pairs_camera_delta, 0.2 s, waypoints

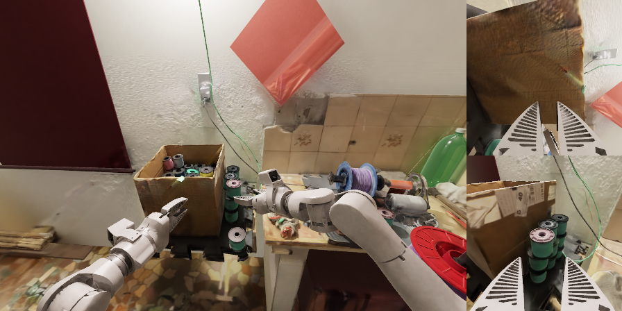R 49 155 725, -45 10 89, 86 -23 46, 79. L -168 167 627, 31 -27 91, 14 -94 -32, 31. Base. Camera 613, 0 -89 -45

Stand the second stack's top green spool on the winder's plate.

R: position x=-5 y=-1 z=+1 rotation rx=+0.0 ry=-0.6 rz=+0.0 grip=+1 | L: rotation rx=-0.1 ry=+0.1 rz=+0.0 grip=+1 | base forward=+0 left=+0 turn_left=+0.0
